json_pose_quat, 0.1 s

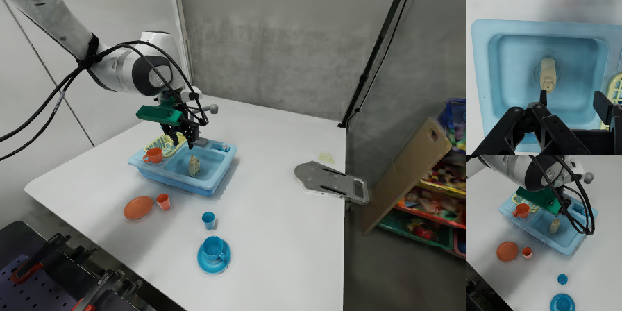R 614 6 182, 2 0 -100, -10 99 0, 60. Camera 212 -390 564, 70 34 -63, 43 -90 0
{"arm": {"position": [0.614, 0.006, 0.182], "rotation": [0.008, -0.051, 0.999, 0.002], "gripper": 0.060}}

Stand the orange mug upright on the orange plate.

{"arm": {"position": [0.590, 0.050, 0.195], "rotation": [-0.003, -0.038, 0.999, -0.003], "gripper": 0.067}}
